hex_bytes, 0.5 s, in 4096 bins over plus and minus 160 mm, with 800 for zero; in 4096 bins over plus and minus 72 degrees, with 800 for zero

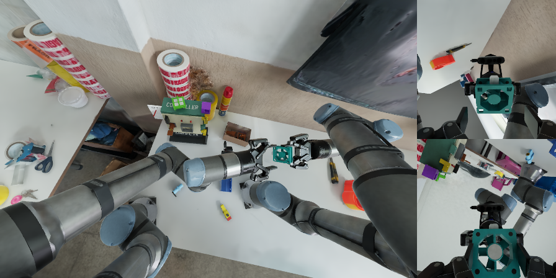R 326 441 129, -99 -4 -15, 11 46 -88, 60. L 272 421 113, 95 20 22, -11 -47 88, 77. Camera 762, 7 92 38, 100 -7 0

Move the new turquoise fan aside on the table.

88B86A7FD7B881874DC4F8027F88028057FE8021B7
